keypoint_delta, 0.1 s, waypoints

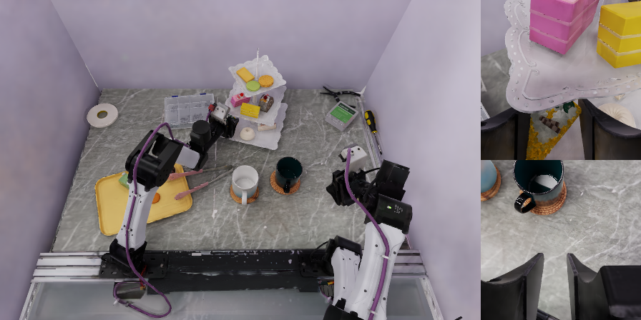R 285 748 366, -37 59 71, 89 0 46, 27. L -13 861 706, 55 -2 84, 84 0 -55, 45. Camera 944, 2 86 52, 100 -2 0

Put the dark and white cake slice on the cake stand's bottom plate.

R501499501495501497503502502 L501510500491508505509509494
